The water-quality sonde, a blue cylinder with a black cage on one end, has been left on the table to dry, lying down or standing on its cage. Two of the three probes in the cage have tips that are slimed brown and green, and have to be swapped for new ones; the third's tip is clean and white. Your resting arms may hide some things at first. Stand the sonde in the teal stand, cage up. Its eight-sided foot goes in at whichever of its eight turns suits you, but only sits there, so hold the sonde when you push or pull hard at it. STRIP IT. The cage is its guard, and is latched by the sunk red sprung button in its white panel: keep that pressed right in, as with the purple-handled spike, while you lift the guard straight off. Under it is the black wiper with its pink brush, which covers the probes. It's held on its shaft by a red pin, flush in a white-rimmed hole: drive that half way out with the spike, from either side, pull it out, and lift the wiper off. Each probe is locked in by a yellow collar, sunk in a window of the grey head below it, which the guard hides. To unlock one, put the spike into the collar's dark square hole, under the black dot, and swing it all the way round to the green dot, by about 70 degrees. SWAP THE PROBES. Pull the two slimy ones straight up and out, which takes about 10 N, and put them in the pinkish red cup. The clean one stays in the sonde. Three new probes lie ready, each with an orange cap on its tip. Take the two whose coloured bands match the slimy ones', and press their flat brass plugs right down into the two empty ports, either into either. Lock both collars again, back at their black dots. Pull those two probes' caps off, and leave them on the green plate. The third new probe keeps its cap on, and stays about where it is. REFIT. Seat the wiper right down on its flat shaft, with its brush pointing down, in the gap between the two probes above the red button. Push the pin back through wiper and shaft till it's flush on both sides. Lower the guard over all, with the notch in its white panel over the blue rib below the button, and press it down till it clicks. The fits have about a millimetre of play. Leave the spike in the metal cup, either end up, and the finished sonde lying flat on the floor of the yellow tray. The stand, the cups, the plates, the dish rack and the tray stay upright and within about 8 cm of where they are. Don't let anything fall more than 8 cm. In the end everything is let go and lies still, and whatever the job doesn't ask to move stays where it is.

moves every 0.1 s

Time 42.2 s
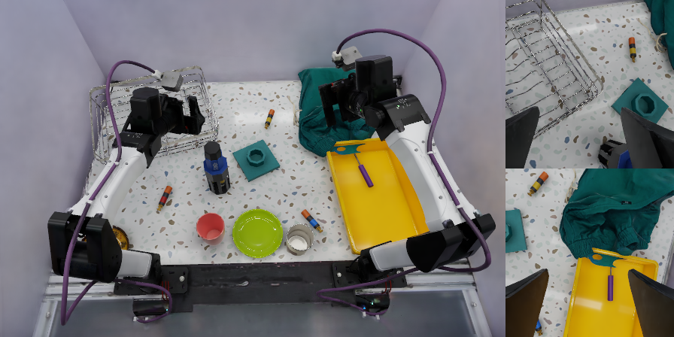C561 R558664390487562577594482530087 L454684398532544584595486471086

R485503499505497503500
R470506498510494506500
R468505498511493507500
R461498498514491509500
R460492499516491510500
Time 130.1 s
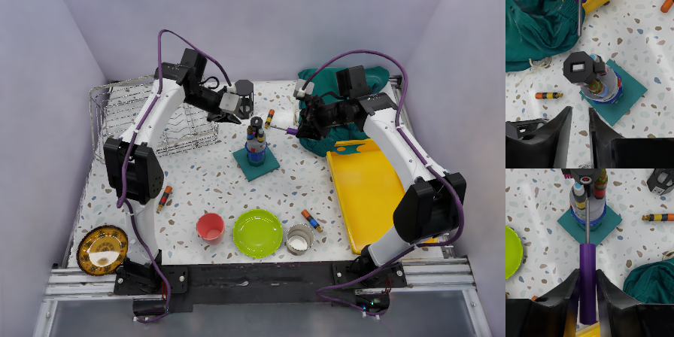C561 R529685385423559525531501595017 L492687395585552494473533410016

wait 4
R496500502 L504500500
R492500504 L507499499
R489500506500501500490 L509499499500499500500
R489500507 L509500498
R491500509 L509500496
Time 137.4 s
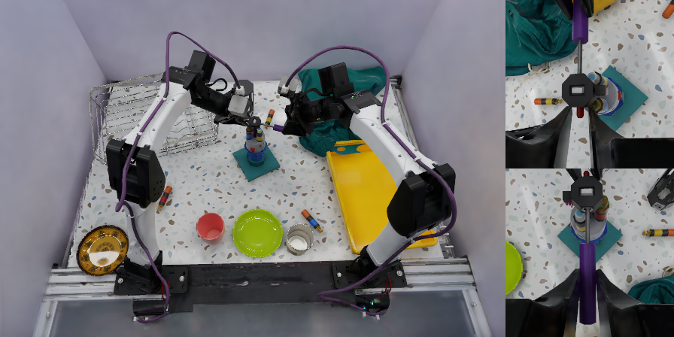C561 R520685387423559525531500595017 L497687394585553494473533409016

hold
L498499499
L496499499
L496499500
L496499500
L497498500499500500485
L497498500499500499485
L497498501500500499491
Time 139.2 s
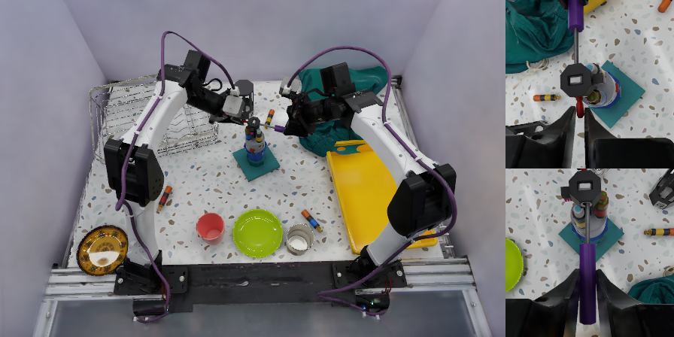C561 R521685387423559523529501596017 L494687394584553493472533410007

R522500487 L482501503
R518502488 L487504501
R514503487 L490507502
R512503487498498500490 L491507505
R513504487 L489507508499499501494
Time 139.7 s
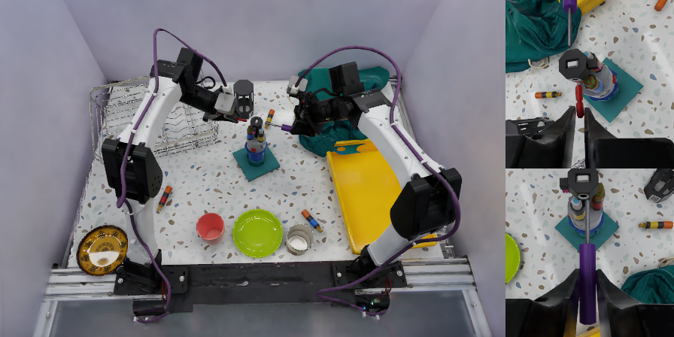C561 R526684387423559525530499595017 L490685394585552492471534411007

R515503487498500501490 L487507509
R515502487 L487508509
R511502486 L490507507
R508502488 L493508505
R505503488 L495509503
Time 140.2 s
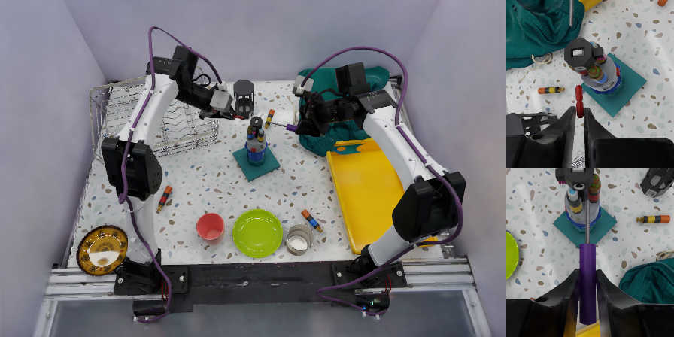C561 R529684387424559527532499595017 L488685396585552493472535411007

R505504488498498501490 L496508503
R505504488498498500490 L496508503
R505504488498498500490 L496508504
R504503490 L496508504
R502502493 L496507503
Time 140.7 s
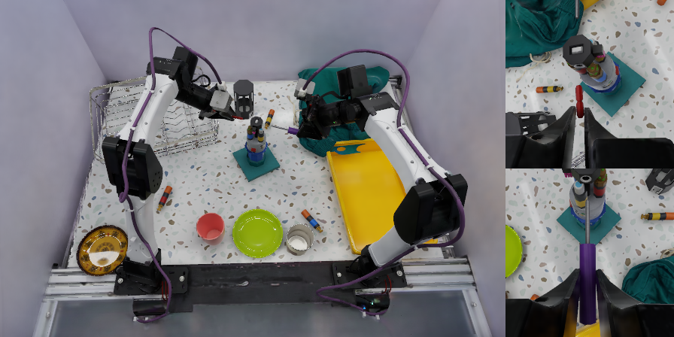C561 R530685384423559525531500595017 L487686397585552492472533410007

R501501497 L497504502
L498501500
hold
hold
hold
L496514493500499501494
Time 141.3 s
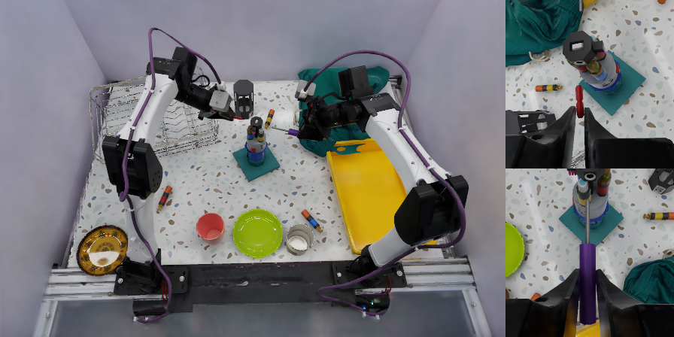C561 R530685384423559524530500595017 L487687397585552492472533410007

L493527486499498502494
L492529484499497502494
L491520484502497502494
L492513485503497502494
L490516480501497503494
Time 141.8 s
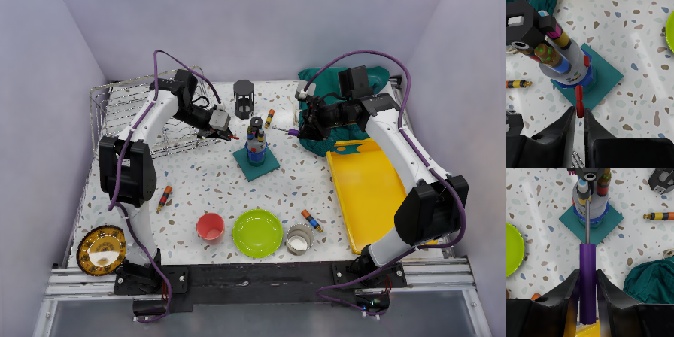C561 R530685384423559524530500595017 L484701388584554489472524407007

L490522478499497503494
L489526477497497504494
L489526478497497504494
L489526477497497504494
L489527476497497504494
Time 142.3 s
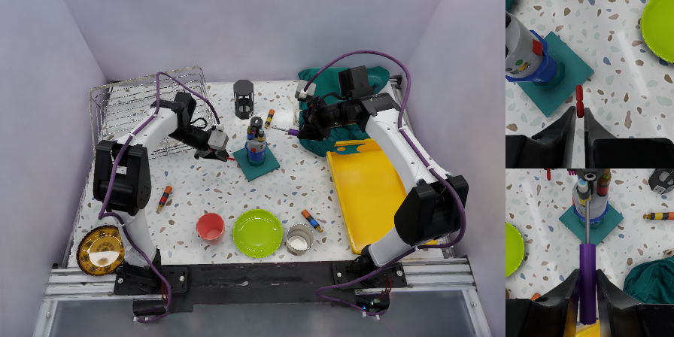C561 R530685384423559524530500595017 L481713377582556485472514405007

L489526477498496504494
L489526478498496504494
L489528478498496504494
L490526480498497503494
L491527482498497503494
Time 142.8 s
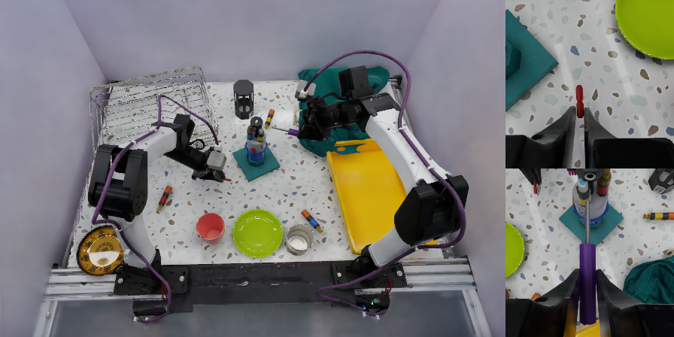C561 R530685384423559524530500595017 L477726366580557482474506404007

L492524487499498503494
L494521490500498502494
L495518492500498502494
L496513495
L496512496
